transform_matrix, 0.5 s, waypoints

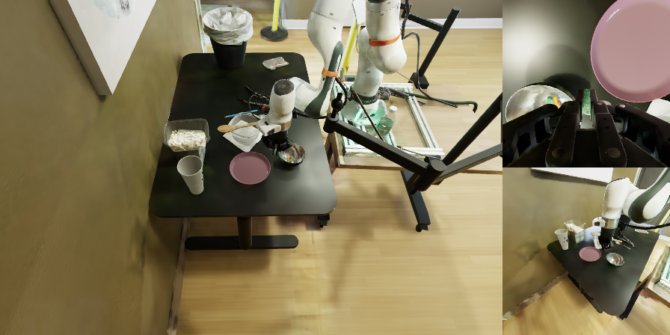R 397 292 110, 1 -2 -100, 97 -23 1, 12. Camera 464 1075 1037, 3 -60 -80, -100 -5 0
matrix: 0.227 0.974 0.009 0.397 0.974 -0.227 -0.020 0.292 -0.017 0.013 -1.000 0.110; gripper: 0.012

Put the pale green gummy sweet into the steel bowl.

matrix: 0.156 0.988 0.016 0.338 0.988 -0.156 -0.008 0.250 -0.006 0.017 -1.000 0.112; gripper: 0.000
